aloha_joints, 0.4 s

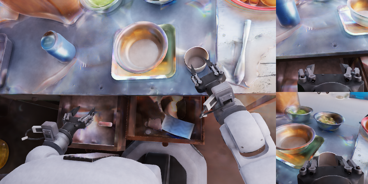R joints -96 43 38 133 35 -32 -6, 414 -211 353, 79 33 -51, 45 -89 12, 43. L joints 119 -69 -34 -141 -25 38 -16, 267 238 255, 68 -4 -73, -5 -100 1, 70. Camera 152 -203 1059, 22 26 -94, 6 -97 -25
[2.070, -1.210, -0.588, -2.459, -0.432, 0.663, -0.281, 0.78, -1.668, 0.755, 0.657, 2.320, 0.605, -0.567, -0.097, 0.48]

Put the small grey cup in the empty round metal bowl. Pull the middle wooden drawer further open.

[2.093, -1.171, -0.559, -2.428, -0.517, 0.705, -0.374, 0.59, -1.521, 0.685, 0.423, 2.284, 0.613, -0.606, 0.015, 0.33]
